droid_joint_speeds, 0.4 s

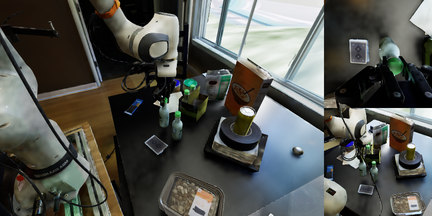R joints -3 4 11 -147 -1 148 84, 440 69 183, -3 1 -100, 96 28 -3, 25. Camera 142 -403 627, 39 65 -65, 85 -53 -2

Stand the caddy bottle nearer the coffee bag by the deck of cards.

[0.01, 0.15, -0.02, 0.01, -0.10, 0.13, 0.08, 1.00]
